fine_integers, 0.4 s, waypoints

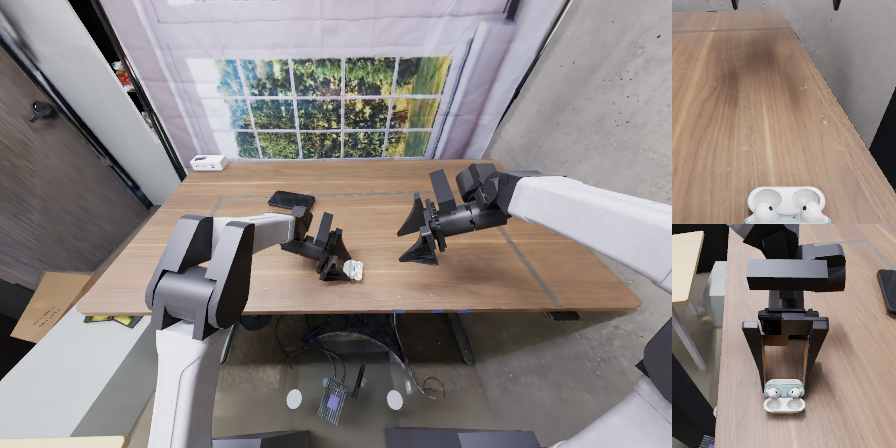R 389 -123 148, 14 86 -49, 99 -16 -1, 74. L 409 3 18, -17 -93 -32, -98 17 2, 58. Camera 87 37 547, 69 -1 -72, -2 -100 -1
38935,-12341,14778,-17241,-14522,-10014,7400,40921,325,1843,13008,-15327,9112,5844

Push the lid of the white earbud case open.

38928,-12350,14657,-17268,-14509,-9961,7400,40925,331,1832,13037,-15334,9101,2311
